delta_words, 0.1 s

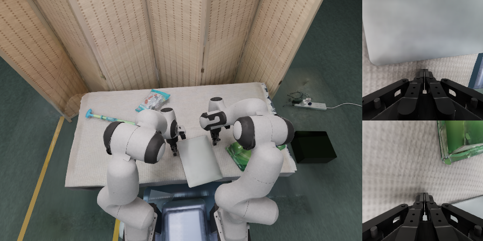R 193 1232 580, 5 92 -40, 27 -39 -88, 1. L -67 1229 506, 10 91 -41, 24 -42 -87, 1. Camera 1254, -2 85 52, 100 2 0

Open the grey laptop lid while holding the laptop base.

R left 13 near 4 tipaway 0 close 1 L right 13 down 1 away 6 tipaway 0 close 1
